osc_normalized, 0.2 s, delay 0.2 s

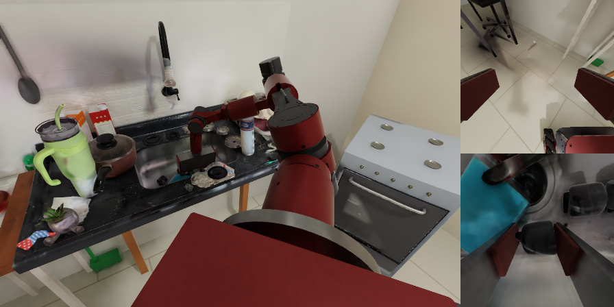R 456 -702 -84, 13 -11 -99, -68 -74 -1, 39. L 470 417 -130, 76 -1 -65, 0 -100 2, 92. Base. Head -69 37. Camera 52 -54 606, 28 -75 -60, -93 -36 1

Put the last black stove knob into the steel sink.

[0.001, -0.004, -0.024, -0.002, -0.002, -0.005, -0.24, 0.000, 0.000, 0.000, 0.000, 0.000, 0.000, -0.99, 0.000, 0.000, 0.000, 0.000, 0.000]
